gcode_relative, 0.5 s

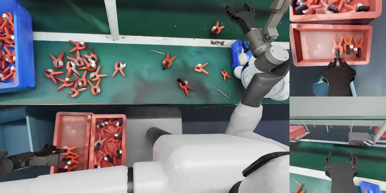R 570 -232 226, 95 14 -27, 14 -99 0, 72. L -28 567 -113, -2 -34 -94, -100 4 0, 10. Camera 150 195 718, 13 -10 -99, -2 -99 10

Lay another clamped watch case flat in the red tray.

T2 G91 G1 X-1.7 Y-2.4 Z-19.3 A0.0 B0.0 C0.6 S0.0
